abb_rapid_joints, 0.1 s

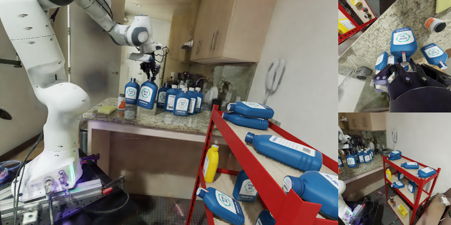R joints 5 -21 7 -130 3 136 -2, 541 122 246, 43 9 -90, -19 98 0, 37. Camera -196 -661 342, 75 61 -27, 66 -74 15
MoveAbsJ [5.3,-20.8,6.7,-130.5,3.4,136.3,-2.3], vmax, fine, tool0;
g_MoveTo 36.8;

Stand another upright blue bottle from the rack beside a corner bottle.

MoveAbsJ [7.3,-14.2,7.0,-125.4,5.2,141.1,-6.8], vmax, fine, tool0;
g_MoveTo 0.3;
